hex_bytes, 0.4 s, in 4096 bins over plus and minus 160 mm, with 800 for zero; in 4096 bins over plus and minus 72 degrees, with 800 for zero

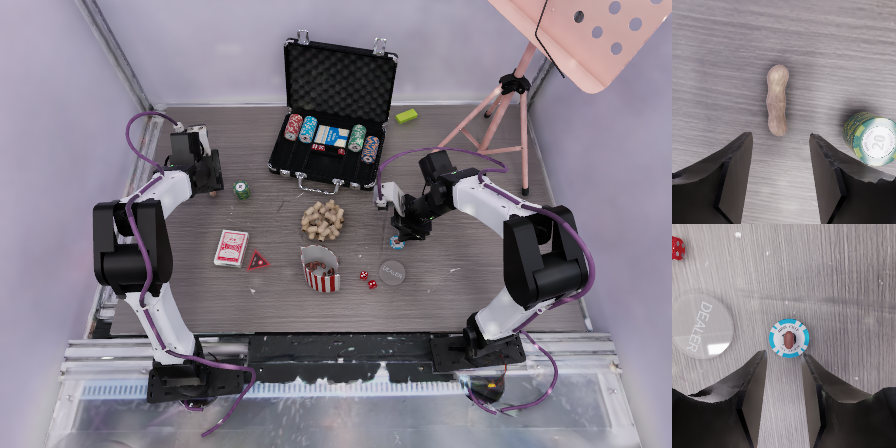R 153 889 456, -59 80 3, 9 3 100, 28. L -334 895 604, -10 76 65, 99 0 15, 44. Camera 955, 0 88 47, 100 0 0

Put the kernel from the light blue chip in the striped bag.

7EE7FD80680B804802B03800800800800800800806
